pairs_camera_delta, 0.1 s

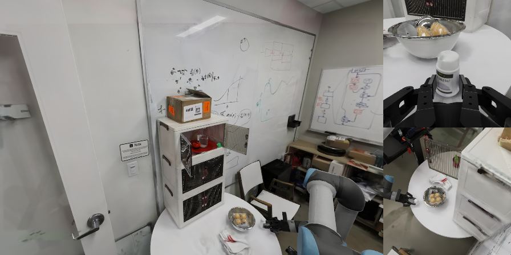R 568 744 1167, -84 24 49, 42 -28 86, 34. Camera 1107, -1 -95 -31

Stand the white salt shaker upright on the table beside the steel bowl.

position x=+0 y=+0 z=+0 grip=-29
